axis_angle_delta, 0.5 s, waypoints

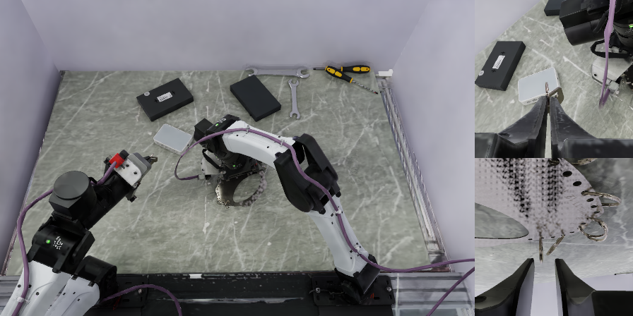R 345 -80 32, 19 -34 -92, 97 20 12, 18. L 228 184 259, 81 -58 -12, -58 -74 -35, 3. Camera -177 10 952, 51 -3 -86, -1 -100 3

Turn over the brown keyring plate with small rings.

right position: -0.5 -0.1 -0.4; rotation: 0.04 0.96 -0.27 1.9; gripper: 1.8
left position: 0.0 0.0 0.0; rotation: 0.36 0.93 0.01 0.1; gripper: 0.0
